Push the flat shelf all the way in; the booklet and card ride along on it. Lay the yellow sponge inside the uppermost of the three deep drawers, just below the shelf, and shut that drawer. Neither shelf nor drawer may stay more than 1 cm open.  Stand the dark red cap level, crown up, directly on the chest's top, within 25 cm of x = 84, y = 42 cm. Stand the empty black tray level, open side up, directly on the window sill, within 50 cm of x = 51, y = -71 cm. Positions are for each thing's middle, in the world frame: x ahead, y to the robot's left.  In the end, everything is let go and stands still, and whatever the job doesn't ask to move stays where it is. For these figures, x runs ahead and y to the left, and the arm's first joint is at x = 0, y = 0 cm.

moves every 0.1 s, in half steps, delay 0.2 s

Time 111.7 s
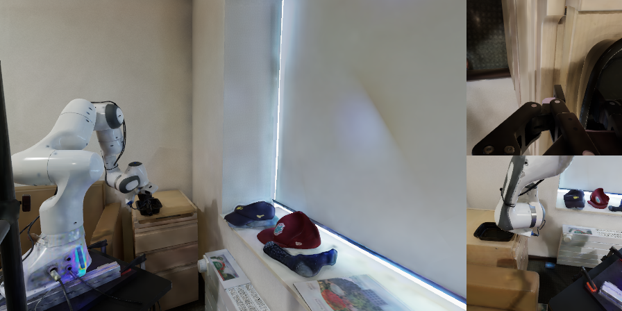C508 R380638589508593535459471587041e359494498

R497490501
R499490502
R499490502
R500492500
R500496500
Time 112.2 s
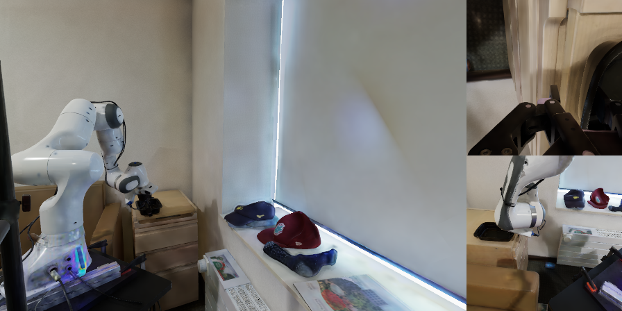C508 R380637589507594535459471587041e359494497

hold
R501480489
R501462482499502497500
R499440477497504496500
R497426473497506496500
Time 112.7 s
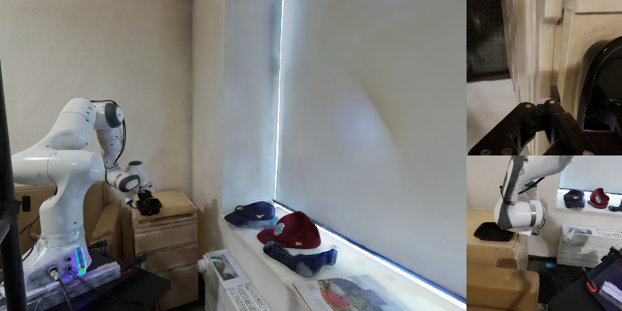C508 R380635589507593535459471587041e358492496

R494420469497508496500
R496420466497510496500
R523432462497512494500
R550442464497514494500
R574454466498514492500
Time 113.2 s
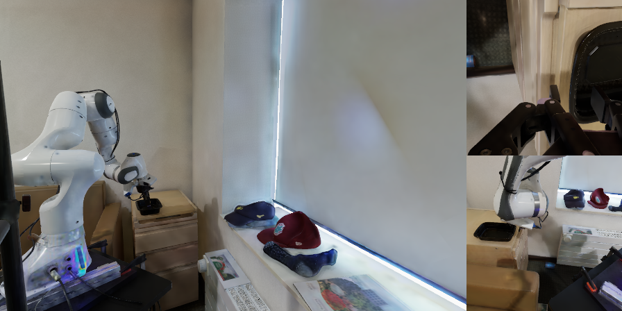C508 R381622585509594533461473588041e353484489

R586462468496514491500
R589464472497514489505
R587464475497514489505
R582464479499512490507
R580464480499512490500
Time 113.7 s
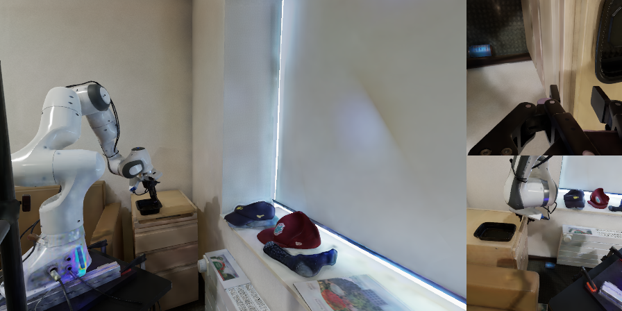C508 R397616578516594530468477592046e353479485

R581462481499512490500
R583460482499512490500
R583458482500512488500
R582458484500512488500
R582458484500512488506
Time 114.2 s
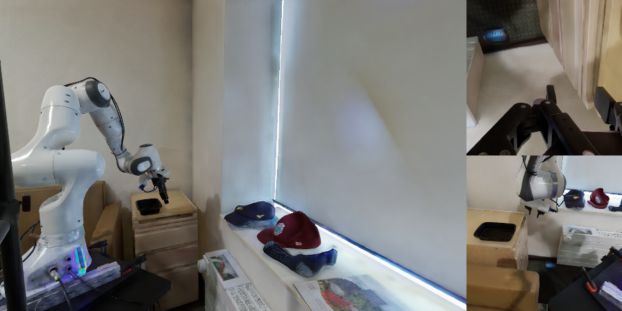C508 R414611573522594526474480594048e355477483

R581458486499512490506
R582458488497512489506
R584456489498512487500
R584456492500512488500e511496497
R585456495501512487500e513498501
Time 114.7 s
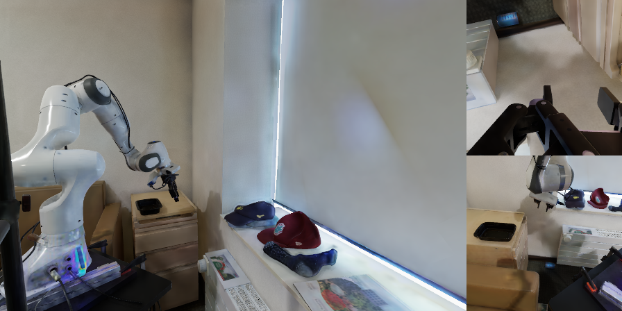C508 R430606567528593522481483597056e357476483

R587456496500510488500
R591456496500510488500
R593454497500512488506
R596454500500512488506
R597454503501512487505
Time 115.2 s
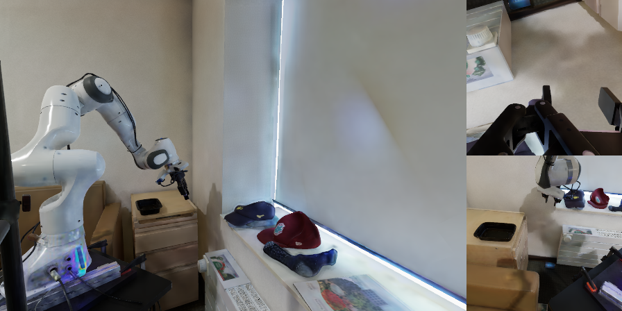C508 R446601561534592518488485598057e360475482

R599456502499510486500
R602458502498510483500
R605460501498510483500
R606462499498510483500
R606464499496510482500
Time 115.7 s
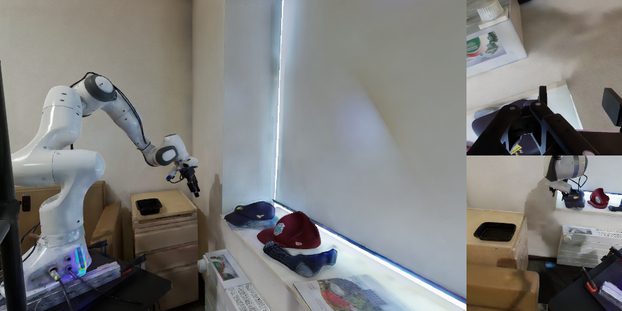C508 R462595556538591515495486599063e364475483

R607464497496510482500
R608464496496510482500
R606466495496510482505
R607466493496508482505
R607466493496508482500
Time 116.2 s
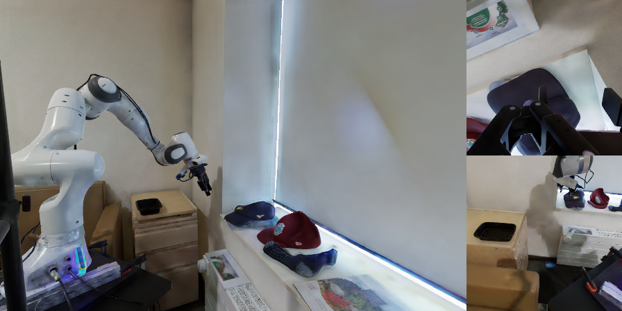C508 R479591549543589511503487599064e368477485

R608466491496508482500
R608468491497506480500
R606468490496506479500
R607470488496506479500
R607470488496504479500
